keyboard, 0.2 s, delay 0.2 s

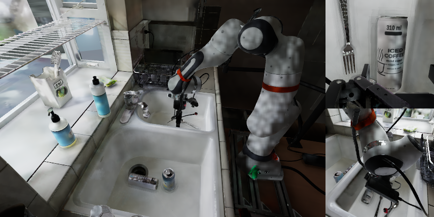R 94 765 748, -5 91 -41, -12 -41 -90, 88. Camera 666, 0 64 77, 100 0 0

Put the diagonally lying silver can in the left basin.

> a3 f25 s10
